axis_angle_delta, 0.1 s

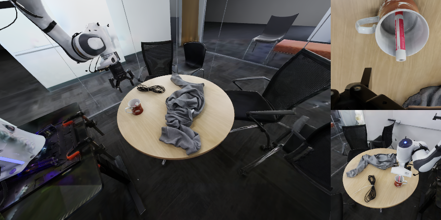R 495 131 208, 3 -24 -97, 99 14 -1, 89. Camera 341 -501 589, 39 57 -72, 76 -64 -10

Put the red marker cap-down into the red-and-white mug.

done
